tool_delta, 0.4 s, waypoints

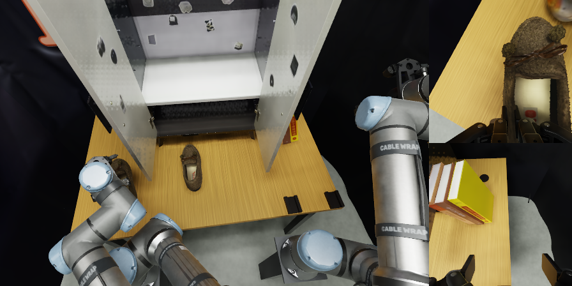R 493 574 496, -6 89 46, 99 1 12, 87. L -390 802 312, -26 94 23, 83 10 54, 11. Camera 987, -2 84 55, 100 2 0

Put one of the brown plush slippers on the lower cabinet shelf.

L420528386519503441489
